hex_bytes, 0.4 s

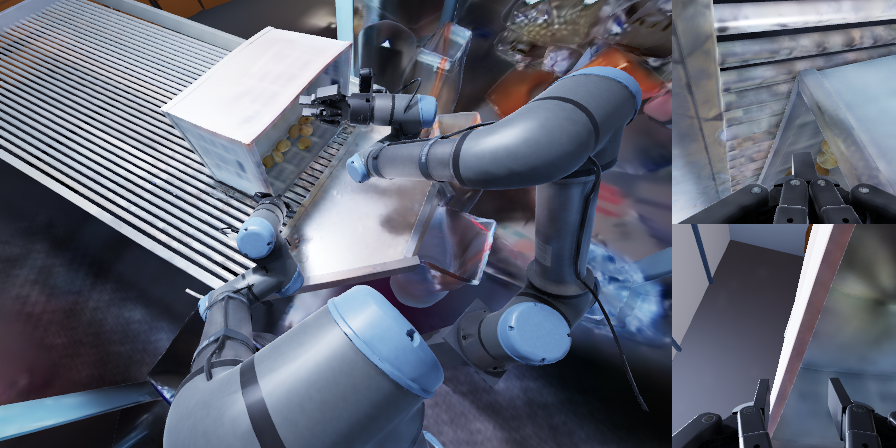R -78 471 579, -100 2 9, 4 97 25, 42. L -177 702 452, -4 66 75, -88 -38 28, 0. Camera 800, 0 89 46, 100 0 0

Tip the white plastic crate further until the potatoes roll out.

58A74397980E73AAAD8529387909869D78164A2FF0
